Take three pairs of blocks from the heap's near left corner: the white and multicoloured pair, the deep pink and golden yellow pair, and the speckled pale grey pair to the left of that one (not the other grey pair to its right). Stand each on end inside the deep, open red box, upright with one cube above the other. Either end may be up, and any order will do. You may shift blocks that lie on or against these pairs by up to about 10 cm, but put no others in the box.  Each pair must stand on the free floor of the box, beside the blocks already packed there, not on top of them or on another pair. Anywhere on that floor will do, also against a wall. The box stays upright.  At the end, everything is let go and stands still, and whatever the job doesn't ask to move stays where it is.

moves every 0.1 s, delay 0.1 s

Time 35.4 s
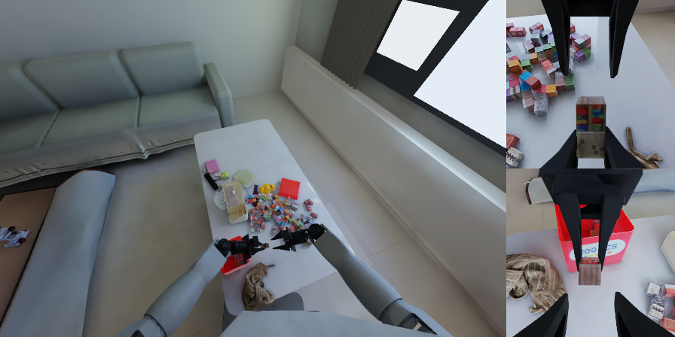C553 R522720302411545488486499599037e605647218 L513726301586549512513500401019e423646210 E500553

R484507496
R491505498
R495503500
R499502500
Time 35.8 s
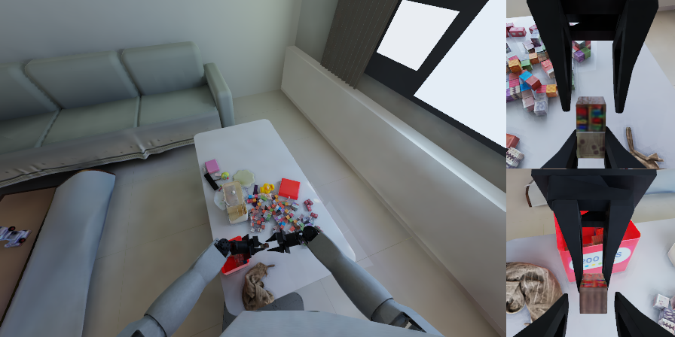C553 R516723301411544488486500599037e601649218 L513726301586549512513500401019e423646210 E500553

R499501500
R500501499500500500475
R500501499500500500475
R500501499500500500486
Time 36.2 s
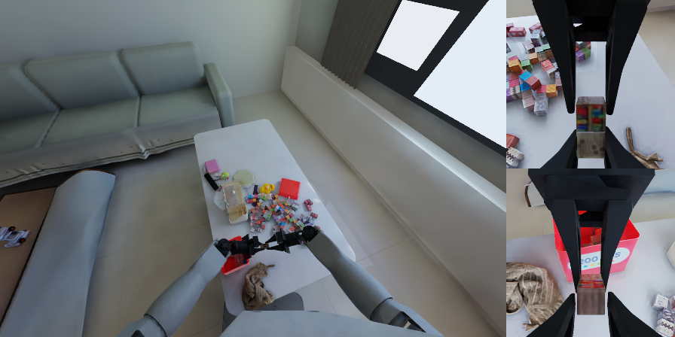C553 R516723302411544488486500599023e600649218 L513726301586549512513500401019e423646210 E500553

R500501499500500500493
R500501499500500500493
R500501499500500500493
L500500500500500500517
L500500500500500500517
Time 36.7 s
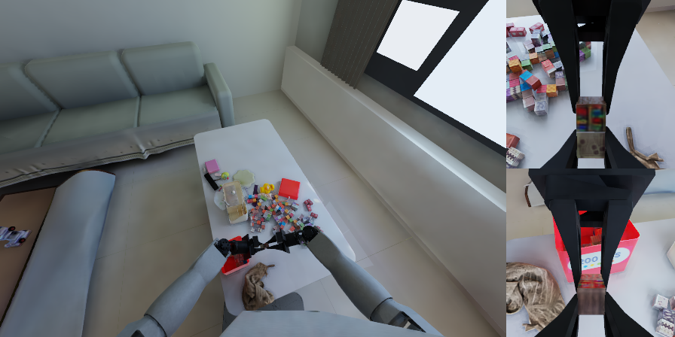C553 R516723302411544488487499599019e600649218 L513726301586549512513500401023e423646210 E500553

L500500500500500500513
hold
hold
hold
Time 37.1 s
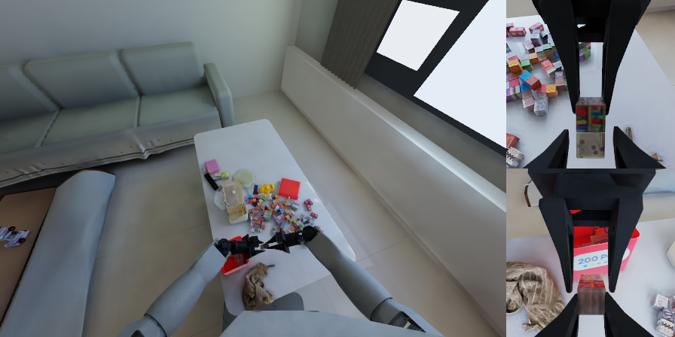C553 R516723301411544488487499599019e600649218 L513726301586549512513500401036e423646210 E500553

hold
L493496499
L486492498
L472490497
L463490496500500502500
L464491496500500503500
